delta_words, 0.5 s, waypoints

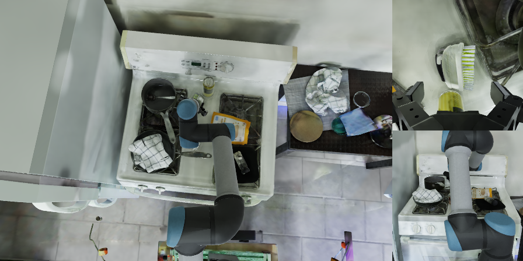R -4 1345 418, 11 93 35, -84 -10 53, 85. Camera 1597, 0 98 21, 100 0 0

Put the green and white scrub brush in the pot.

R right 8 down 65 away 21 tipaway 1 ccw 2 tipright 1 open 1
